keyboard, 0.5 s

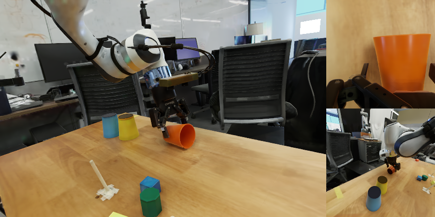R 18 255 589, 22 94 -25, -74 -1 -67, 88. Camera 291, -3 27 96, 99 12 0

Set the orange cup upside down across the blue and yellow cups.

> a1 f7 s2 k15 l13
